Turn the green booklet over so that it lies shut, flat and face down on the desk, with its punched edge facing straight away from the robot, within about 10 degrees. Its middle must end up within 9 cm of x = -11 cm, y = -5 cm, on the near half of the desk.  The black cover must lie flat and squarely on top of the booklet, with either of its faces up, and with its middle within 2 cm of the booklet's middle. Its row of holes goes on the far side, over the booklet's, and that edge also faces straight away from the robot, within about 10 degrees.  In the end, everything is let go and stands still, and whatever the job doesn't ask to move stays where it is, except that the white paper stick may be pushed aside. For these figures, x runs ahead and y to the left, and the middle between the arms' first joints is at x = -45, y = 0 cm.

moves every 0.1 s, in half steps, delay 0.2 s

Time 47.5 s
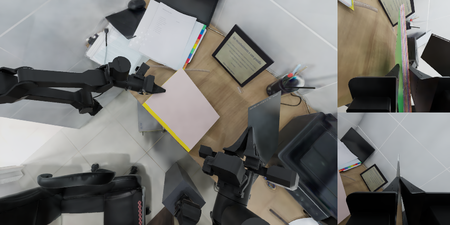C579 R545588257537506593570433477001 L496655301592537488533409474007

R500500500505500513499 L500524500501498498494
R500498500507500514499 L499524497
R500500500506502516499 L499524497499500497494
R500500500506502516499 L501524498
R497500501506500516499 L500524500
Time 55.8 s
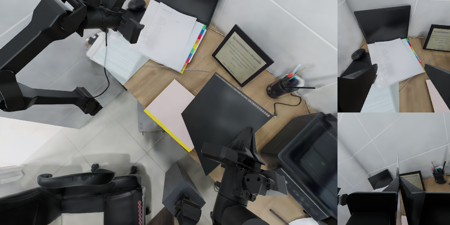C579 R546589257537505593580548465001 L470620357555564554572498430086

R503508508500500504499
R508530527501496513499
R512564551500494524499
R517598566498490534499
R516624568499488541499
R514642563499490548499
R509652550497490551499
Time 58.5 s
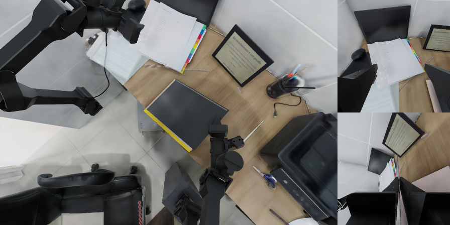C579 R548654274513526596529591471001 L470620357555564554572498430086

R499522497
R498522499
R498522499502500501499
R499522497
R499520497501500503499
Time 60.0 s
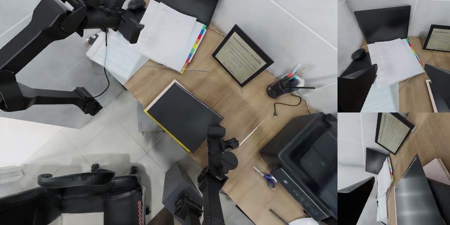C579 R548664273511528596520593471085 L470620357555564554572498430086

R506524501495504517500
R508522501495504517500
R509522500495506517500
R508522501495506517500
R508522497495506515500
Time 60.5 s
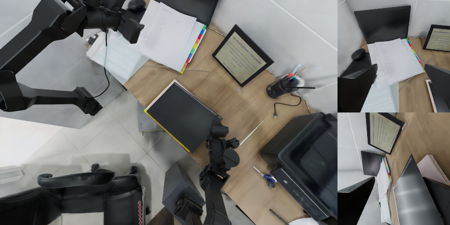C579 R550670272510533594506594466085 L470620357555564554572498430086

R511516496497506512500
R515508491498508505500
R517502486498506499500
R521500483496508498500
R518500484496506498500
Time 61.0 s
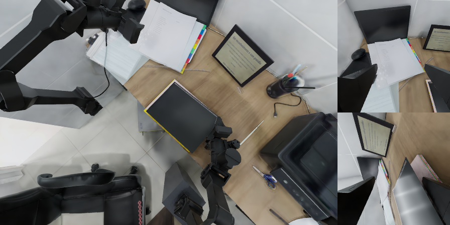C579 R553673271512537592496593463085 L470620357555564554572498430086

R510502491
R510500491499504497500
R512498488
R510496491
R507488494498504499500
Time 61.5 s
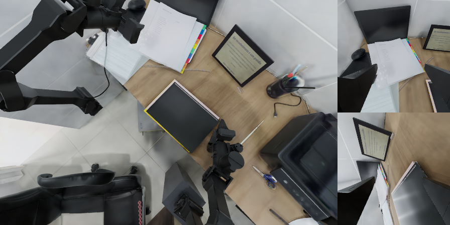C579 R556673267517538591496592462085 L470620357555564554572498430086

R504478495
R506474496
R509472495
R504470495500502500500
R506470496
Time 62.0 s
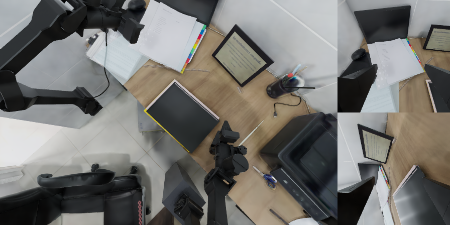C579 R558668266518539590496592461085 L470620357555564554572498430086

R503482499
R503494499
hold
hold
hold
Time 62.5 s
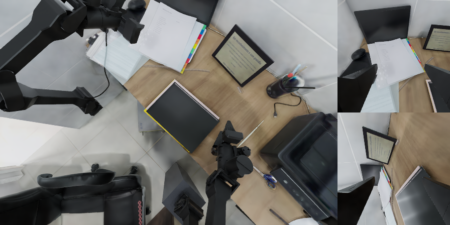C579 R559664265519539590495592461085 L470620357555564554572498430086

R501498503499500497500
R507494503495500491500
R517486505492500483500
R528478506488500477500
R535472505486500472500
R540466504481498468500
R541460501477496464500
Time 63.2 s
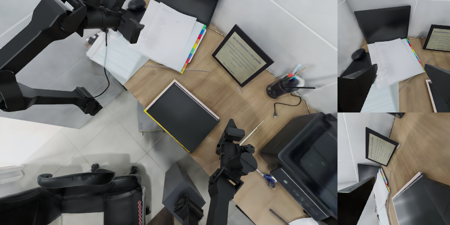C579 R563661267524543587509588454085 L470620357555564554572498430086

R543450497474496460500
R541446492470494459500
R540442485468494458500
R536440477467492457500
R532436472464490458500
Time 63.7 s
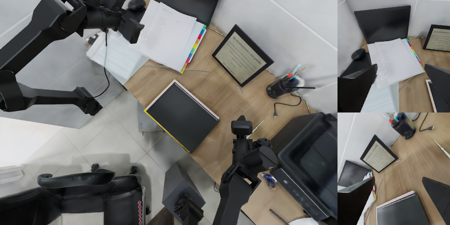C579 R574648265536552577539567437085 L470620357555564554572498430086

R526436466461488459500
R517438462461488463500
R512438457464488467500
R508444458465488469500
R503448458468490473500
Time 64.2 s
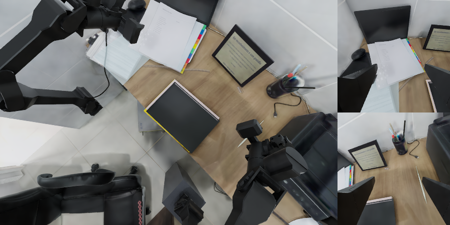C579 R580632257547560564563528428085 L470620357555564554572498430086

R502456461470490478500
R499462467477492483500
R498472475483494488500
R498486484491496492500
R501494494
